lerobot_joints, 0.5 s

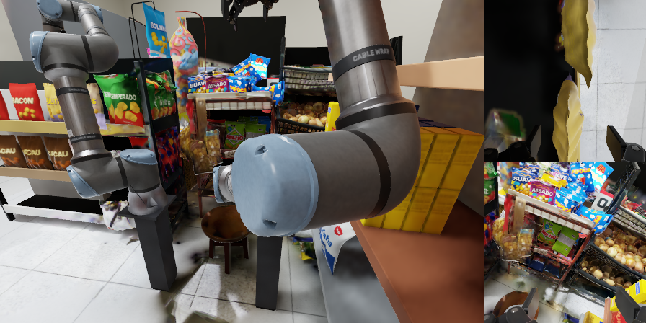R joints 114 -152 92 -82 -105 -12, 50 -157 1084, 81 7 -59, 32 -89 32, 87. L joints 138 -67 38 -61 -82 139, 281 812 945, -10 9 -99, -99 2 10, 74. Camera -631 -252 940, 91 16 -38, 17 -98 0
{"right_j1.pos": 114.4, "right_j2.pos": -152.2, "right_j3.pos": 92.1, "right_j4.pos": -82.0, "right_j5.pos": -105.3, "right_j6.pos": -12.2, "right_grip.pos": 99, "left_j1.pos": 137.6, "left_j2.pos": -67.4, "left_j3.pos": 38.0, "left_j4.pos": -60.9, "left_j5.pos": -82.2, "left_j6.pos": 138.7, "left_grip.pos": 85}

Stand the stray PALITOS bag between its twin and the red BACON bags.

{"done": true}
